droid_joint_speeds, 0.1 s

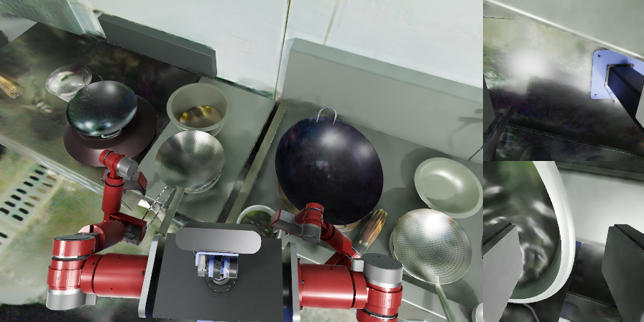R joints 124 -86 39 117 45 -116 -91, 240 -206 81, -2 27 -96, -23 -94 -26, 45. L joints -114 -90 106 -116 -12 140 -22, 369 433 119, -3 -1 -100, -2 -100 2, 78. Camera -84 -39 1231, 49 1 -87, 5 -100 1

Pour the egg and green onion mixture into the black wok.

[-0.16, 0.05, -0.17, -0.13, -0.25, 0.25, -0.09, 0.55, 0.00, 0.00, 0.00, 0.00, 0.00, 0.00, 0.00, 0.01]
